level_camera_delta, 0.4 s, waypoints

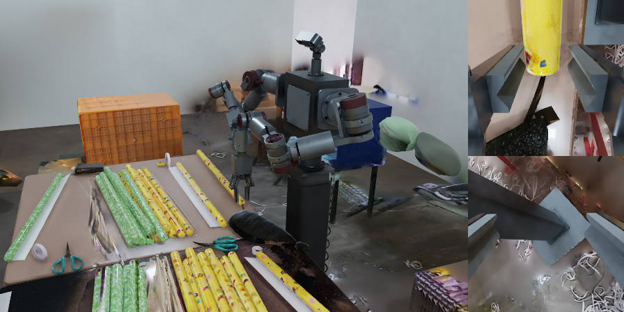R 51 728 2136, 26 79 -55, -84 46 27, 69. L 34 826 1724, 0 100 -1, 94 0 34, 36. Camera 855, 0 34 94, 100 0 0

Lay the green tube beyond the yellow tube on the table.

R499500499500500499501 L488442486500498501508
